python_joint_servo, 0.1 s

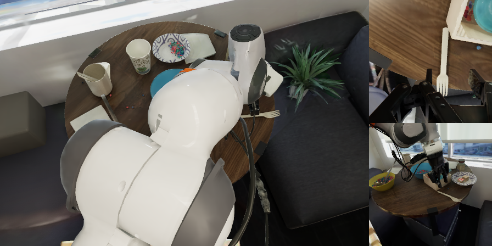R joints -23 11 -6 -120 -17 139 69, 513 -332 76, 2 -26 -97, 100 5 0, 53. Camera 51 -113 861, 45 1 -89, 1 -100 0
arm.servo_j([-0.406, 0.198, -0.113, -2.101, -0.299, 2.430, 1.205])
arm.gripper.move(0.053)

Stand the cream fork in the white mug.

arm.servo_j([-0.413, 0.231, -0.116, -2.114, -0.307, 2.478, 1.203])
arm.gripper.move(0.036)
